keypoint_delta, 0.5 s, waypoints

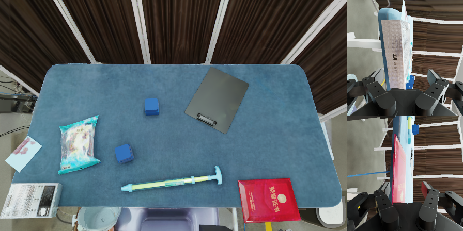R 416 793 -139, -38 18 91, -5 -98 17, 60. L -545 772 -135, 20 18 96, 2 -98 18, 84. Camera 831, 1 92 38, 100 -1 0

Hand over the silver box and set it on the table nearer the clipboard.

R482557542492463517502451490 L503558548498456485501459522
